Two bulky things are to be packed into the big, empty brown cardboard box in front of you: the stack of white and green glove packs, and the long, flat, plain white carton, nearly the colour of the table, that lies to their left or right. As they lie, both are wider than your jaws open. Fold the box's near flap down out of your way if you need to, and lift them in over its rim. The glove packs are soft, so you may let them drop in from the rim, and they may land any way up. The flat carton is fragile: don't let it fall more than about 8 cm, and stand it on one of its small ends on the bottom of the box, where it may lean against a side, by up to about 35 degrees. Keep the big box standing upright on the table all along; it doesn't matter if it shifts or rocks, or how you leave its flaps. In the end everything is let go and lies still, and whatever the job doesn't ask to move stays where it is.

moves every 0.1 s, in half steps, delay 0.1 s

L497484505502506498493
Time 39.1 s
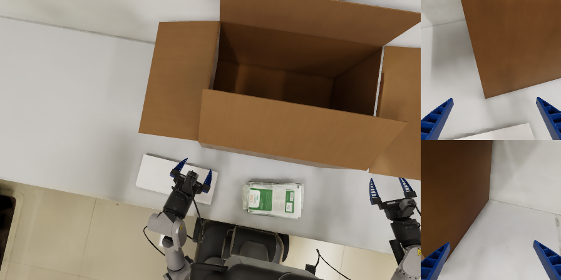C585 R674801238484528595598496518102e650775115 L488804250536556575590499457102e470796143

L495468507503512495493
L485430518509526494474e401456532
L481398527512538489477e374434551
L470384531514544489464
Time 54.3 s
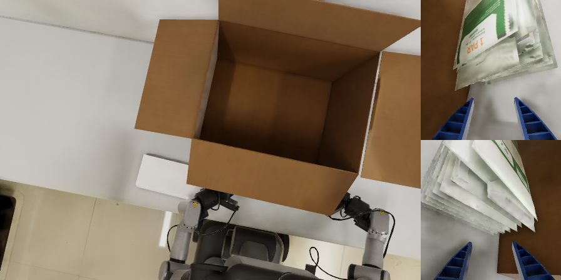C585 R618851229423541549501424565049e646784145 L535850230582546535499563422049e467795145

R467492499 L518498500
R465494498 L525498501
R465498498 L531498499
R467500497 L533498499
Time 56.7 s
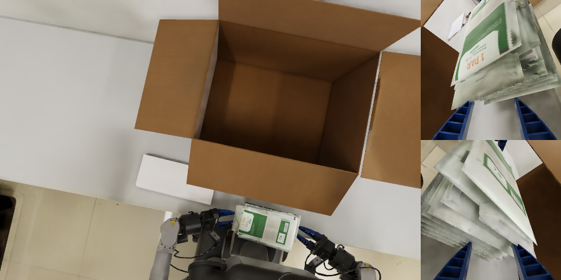C585 R592832179419529552513424563049e634770091 L525832193593535508484562423049e452779128

R478488493501494506500 L516486490499504494500
R478488493503494505500 L516486490499504494500
R478468493503494505500 L514466491498504492500
R478448495502492508500 L510446492498504492500
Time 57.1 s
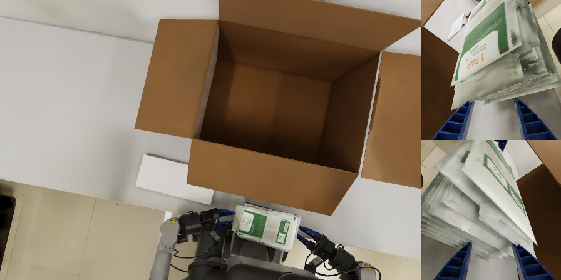C585 R592831179419528552513423563049e635769091 L525831193593535508484562423049e452778128

R478410495502492508500 L509408494500506492500
R478382495502490508500 L509380494500508490500
R476370495503490505500 L507370494500508490500
R477370497503490505500 L507370494500508492500
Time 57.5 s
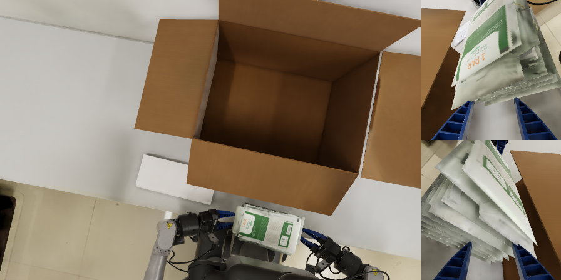C585 R592814180417526550514424563049e638762087 L524813194595531506485562423050e447773128

R477370505503490505500 L505370505501508494500
R477372515503492503500 L505372515501506494500
R477380534502494502500 L506382536
R478388548 L507388552502504500500
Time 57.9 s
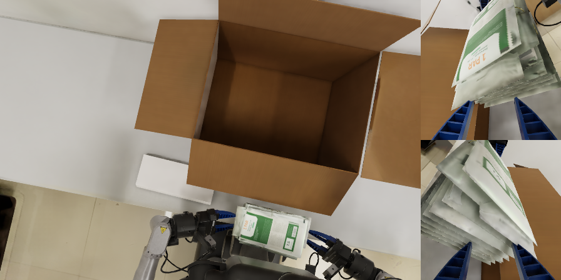C585 R590789185416524549515424563049e644752087 L523789198596529505485561422050e440765132

R479392560503496497500e556488549 L508392562504502501500
R479398564503498495500e563484562 L507398568505502503500
R477398564505496497500 L507402570505502503500
R477400564503496497500 L505404571505502503500
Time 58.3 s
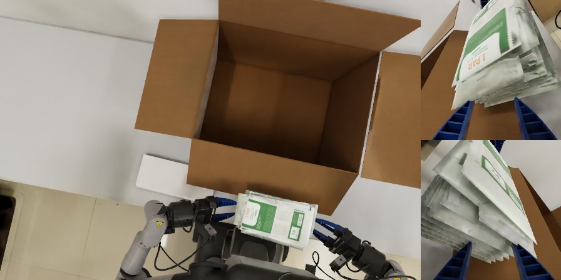C585 R590769200418525552517424563049e656747097 L523768213595531506485561423050e432759150

R477400562503496495500 L505404571503502503500
R477402562503496493500 L505402571503500503500
R480406566501498494500 L507404570503500503500
R482408567501498494500 L510406572503500503500
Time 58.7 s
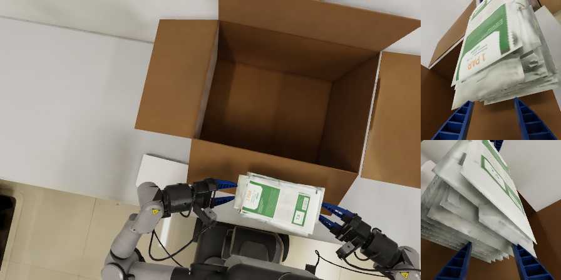C585 R589749216420527554517424563049e668734115 L522749230594534508484562423050e428746169

R493426579500502490500 L520422582504498507500e514408581
R502442590499508488500 L529438592503494512500e525392574
R515474595497512484500 L538466580503494512500
R505494552497506488500 L534484550504494509500
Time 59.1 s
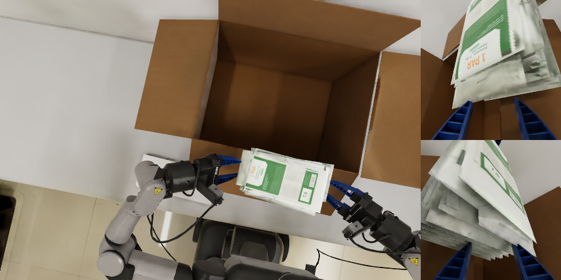C585 R592735236426532559517423562049e670714131 L525736250590541514484562423050e431728185

R511504557497508488500 L538494553503494512500
R502500536498504492500 L533492540502496508500
R515508556495510487500 L547492555504496509500
R523510585495514485500 L557498584505490515500
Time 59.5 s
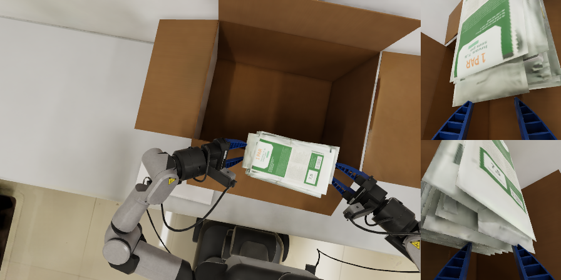C585 R596735249433538564516423562049e665700140 L529737263585549521484561423050e438724196

R530512606496518480500 L568496595508488517500
R530514606496518480500 L568496595508490517500
R514534583497512486500 L558522575505494511500e578514565
R502556563496506493500 L547544553501498506500
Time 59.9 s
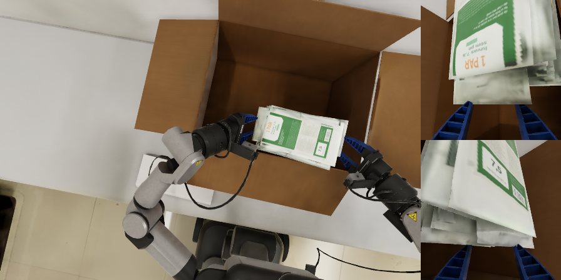C585 R606739270449547572515423561049e656689154 L538740285574559532484562424050e452726212

R489552531 L534544525
R480534513 L526528507
R499512496500498502500 L497510503501498496500
R522502487500502502500 L472500504501494496500
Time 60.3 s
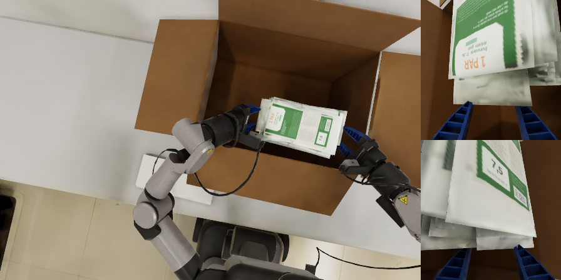C585 R609748277453549573516423562049e655691162 L541748291571561534483562423050e457729216

R536496486500506502500 L457492510502492498500
R543498488500508500500 L453500510500492500500
R523500493 L475502506
R505500497 L490502502
